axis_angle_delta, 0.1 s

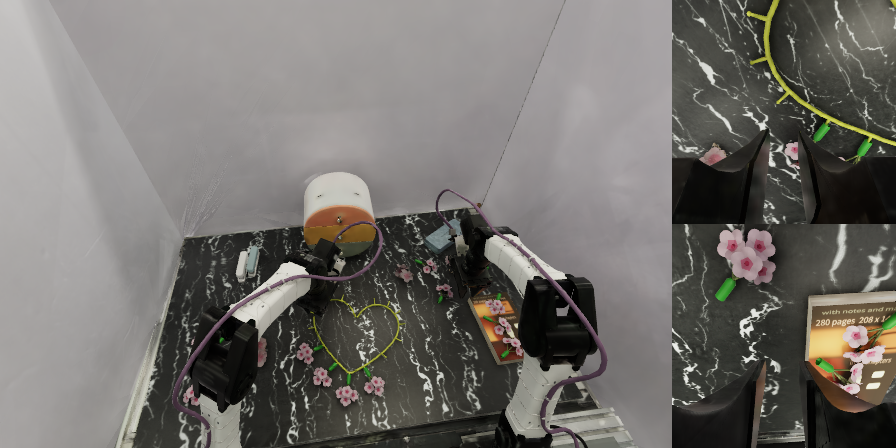R 378 -335 89, 21 -7 -98, 2 -100 7, 29. L 354 103 94, 27 -6 -96, -52 -85 -9, 22. Camera -93 58 892, 69 -4 -72, -8 -100 -3

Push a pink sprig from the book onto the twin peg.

right position: 0.1 -7.5 1.2; rotation: 0.01 -0.35 -0.94 24.8; gripper: 2.9
left position: 1.6 0.8 -3.3; rotation: -0.18 0.20 0.96 25.9; gripper: 2.2
